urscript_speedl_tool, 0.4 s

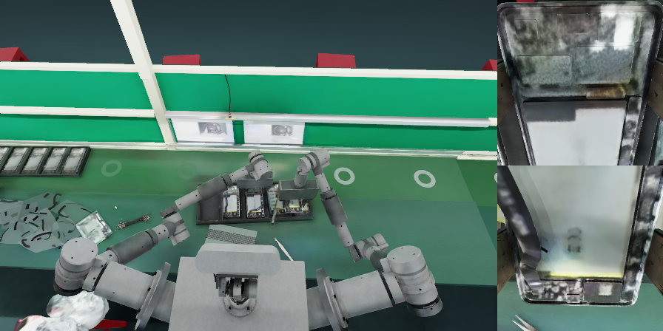R 180 1149 573, -2 100 -1, 100 2 5, 76. L 15 1174 648, 0 100 6, 100 0 3, 75. Camera 1217, -1 83 56, 100 1 0

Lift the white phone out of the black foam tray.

speedl(in_tool([0.000, 0.000, 0.000, 0.00, 0.00, 0.00]), a=5) # right
rq_move(43) # right
speedl(in_tool([0.004, -0.002, 0.012, -0.01, -0.03, 0.00]), a=5) # left
rq_move(0) # left
